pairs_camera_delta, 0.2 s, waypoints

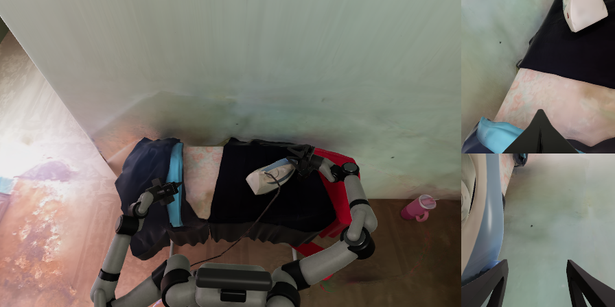R 244 0 1152, -87 -32 38, -5 -71 -71, 53. L -197 116 1084, 70 -29 65, 36 93 2, 0. Camera 1146, 3 -52 -85

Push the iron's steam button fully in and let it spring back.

R: position x=-2 y=+9 z=+11 rotation rx=-0.9 ry=+0.9 rz=-0.8 grip=+1 | L: position x=+0 y=+0 z=+0 rotation rx=+0.0 ry=+0.0 rz=+0.0
